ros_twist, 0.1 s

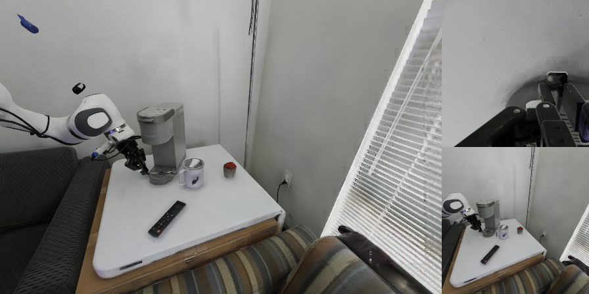R 706 255 44, 20 -32 -93, 83 55 -1, 17. Camera 338 -370 500, 76 48 -45, 55 -83 3

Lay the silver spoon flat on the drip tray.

twist: {linear: {x: 0.001, y: 0.002, z: 0.006}, angular: {x: 0.00, y: 0.00, z: 0.00}}
gripper: {position: 0.000}
